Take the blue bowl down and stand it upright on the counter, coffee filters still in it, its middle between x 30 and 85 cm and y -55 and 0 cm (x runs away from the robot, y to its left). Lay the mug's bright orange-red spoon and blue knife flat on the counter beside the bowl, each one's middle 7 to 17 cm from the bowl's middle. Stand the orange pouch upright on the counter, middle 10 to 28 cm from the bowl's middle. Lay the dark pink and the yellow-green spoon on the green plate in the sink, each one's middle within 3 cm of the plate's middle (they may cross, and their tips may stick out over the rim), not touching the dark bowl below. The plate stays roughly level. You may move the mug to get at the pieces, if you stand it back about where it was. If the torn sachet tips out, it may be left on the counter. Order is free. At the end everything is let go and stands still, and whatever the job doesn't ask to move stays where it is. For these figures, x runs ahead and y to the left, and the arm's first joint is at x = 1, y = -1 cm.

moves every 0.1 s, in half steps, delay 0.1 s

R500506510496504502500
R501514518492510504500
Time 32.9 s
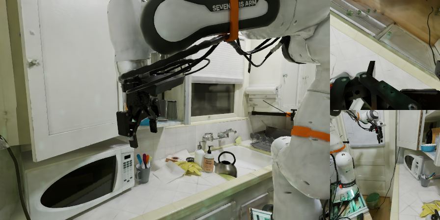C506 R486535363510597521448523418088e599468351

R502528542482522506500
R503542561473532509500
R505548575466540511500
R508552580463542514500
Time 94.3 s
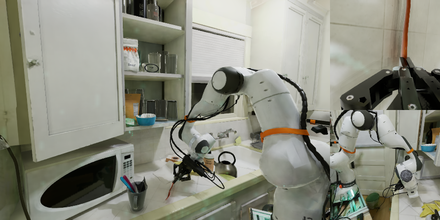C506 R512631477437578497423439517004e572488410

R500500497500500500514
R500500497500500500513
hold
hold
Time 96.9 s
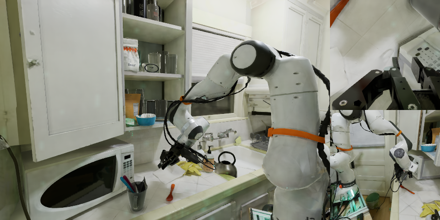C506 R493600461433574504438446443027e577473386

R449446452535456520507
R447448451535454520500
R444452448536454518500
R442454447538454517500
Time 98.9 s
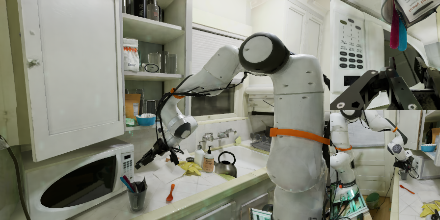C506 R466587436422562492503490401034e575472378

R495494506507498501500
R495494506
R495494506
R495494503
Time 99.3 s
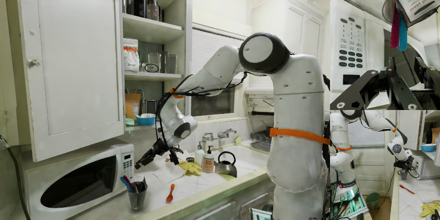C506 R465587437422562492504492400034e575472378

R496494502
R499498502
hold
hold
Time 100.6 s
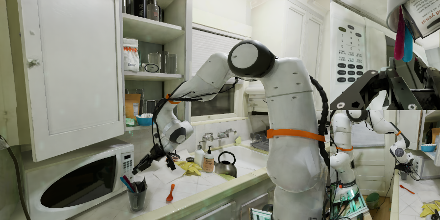C506 R461595438422562490506491401034e570475385

R468520498495496503500
R470514497496496505500
R472512496
R475514496
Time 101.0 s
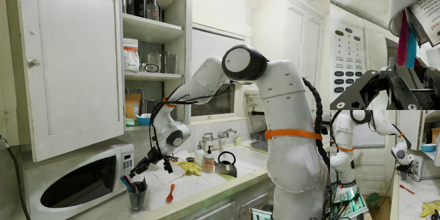C506 R458598438422561488507490401034e567478389

R477516497
R481514498
R487512500
R490508503
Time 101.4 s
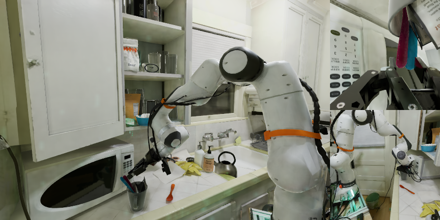C506 R456599437421560487508490401034e565479390

R493506502
R493504502
R494504501
R494504501
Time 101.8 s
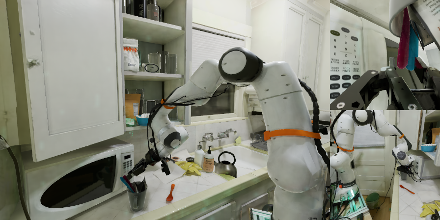C506 R455600437421560487508489401034e565479391

R496504499
hold
hold
hold
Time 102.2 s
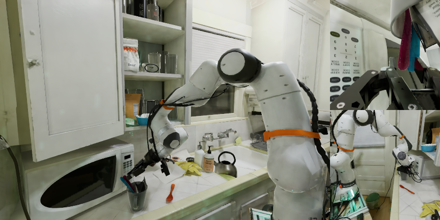C506 R455601437421560487508489401034e564480391

hold
hold
hold
hold
hold
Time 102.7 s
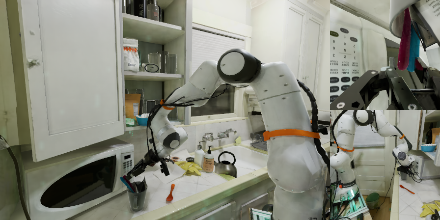C506 R454600437421560487508489401034e564480391

hold
R500500500
R497502500
R493506499
R487510497
R485512496
R482514496
R481516498
R483516499
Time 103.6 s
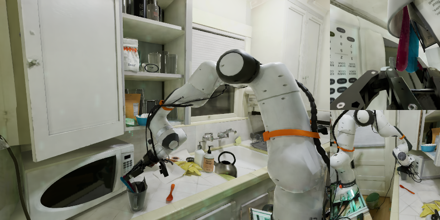C506 R453601436421559486509489401034e563480392

R488514503
R492512504
R493508505501502498465
R496506505501502498465
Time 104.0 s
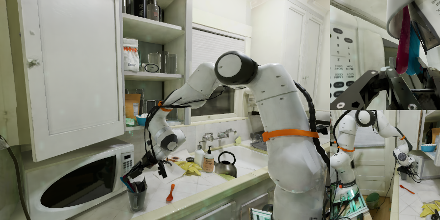C506 R451602436421559485509488401033e562481393

R496506505501502498469
R498506503500502497478
R498508503501502496486
R498506503501502496486
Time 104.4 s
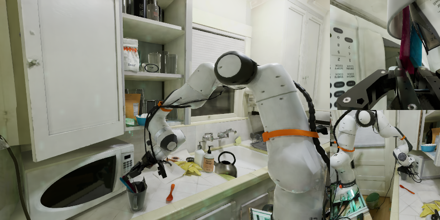C506 R451602436420559486509488401014e562481393

R500506503501502496486
R500504503
R502504501
R504504501
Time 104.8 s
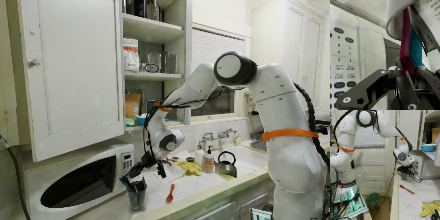C506 R450603436421560486509489401014e561482393

R504504501
R503504500
R503502500
R502502497500500500489
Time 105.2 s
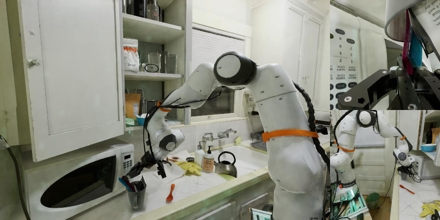C506 R450603436421560487508488401008e561482393

R503500500500498500494
R501500498500498500494
R501500498500498500494
R500488497500498503494
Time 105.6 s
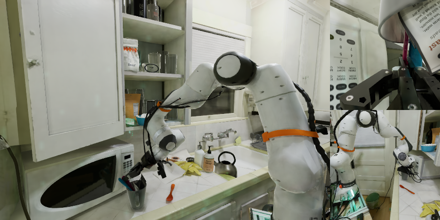C506 R451603436421560487507488401005e561482393

R497476498501498506495
R492448497502498514494
R487418497502498520494
R484390495502498527495
R485374493501500531495
R495368486503500532495
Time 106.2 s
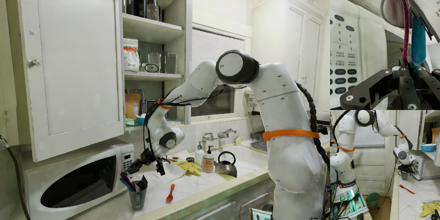C506 R448596437418556487509490401005e563480391

R509372479503500532495
R521376473502500530495
R526376470502500530495
R527366473503500522495
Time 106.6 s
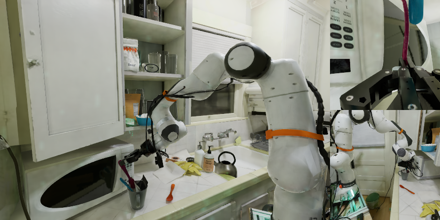C506 R447581436412546488509491401005e569476385

R526356477502500517495
R522384482500500513495
R520420480498498509495
R520458480498496506495
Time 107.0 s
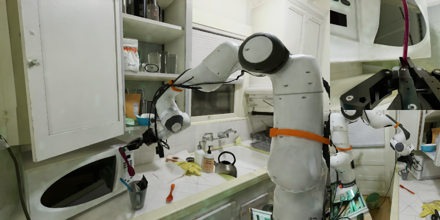C506 R448565435409541490509494401005e575472378

R518482481496496505495
R515488484496496505495
R512486484496496505495
R511482489496498505495
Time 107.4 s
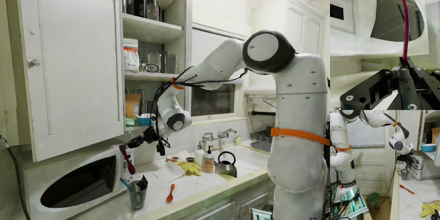C506 R449564434409540489509494401005e577471376

R509484492
R507488495
R502494497
hold
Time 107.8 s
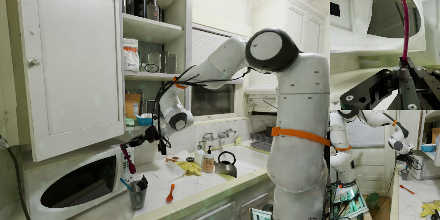C506 R450562433409539488510493401005e578470375

hold
R496502502
R496502502
R496502502
R496502502
R496502502
R496502502
R496502502
R496502502
R514502508497504498495
R529502515494510495495
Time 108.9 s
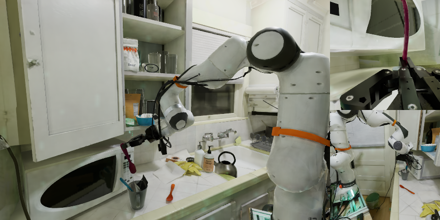C506 R451561433408538488510492401005e579470374

R559500526489518491495
R584498533487524487495
R601494536485530483495
R611490534485532483495
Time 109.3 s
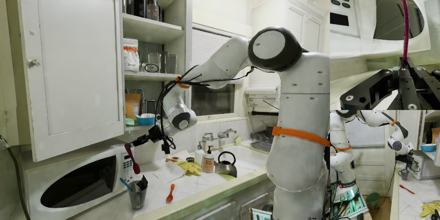C506 R456562437409541492502485401005e581469372

R612486529485532483495
R613488528485532483495
R613492528484532482495
R613494530484532482495
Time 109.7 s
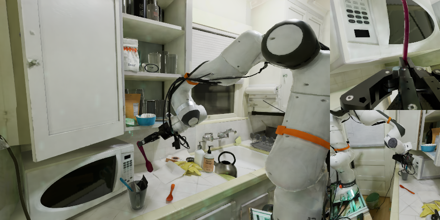C506 R470561442412547501486476404005e587468365

R611496531484532482495
R609500532485532483495
R608504531485534483495
R605506531485532483495
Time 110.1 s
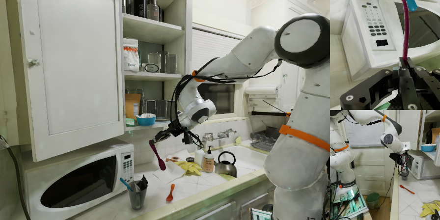C506 R484562448417555509470469410005e592467359

R605510531485532483495
R604510533485534483495
R601512533487534485495
R601514533487534485495
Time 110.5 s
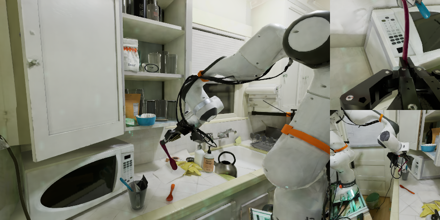C506 R498564453424563516454465419005e595467354

R601516533485534483495
R599516532487532485495
R598518534487534485495
R600520535488534483495
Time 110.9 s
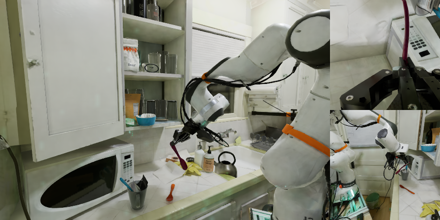C506 R511567458433571521439463430005e596468352

R595522534488532483495
R595522534488532483495
R596524537488534483495
R591524536488534483495
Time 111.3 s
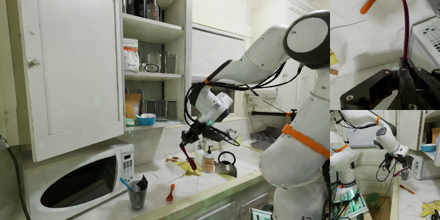C506 R524571464443578525426463444005e595468351

R591526536488534483495
R588528536488534483495
R586530537488532483495
R586532539488532483495
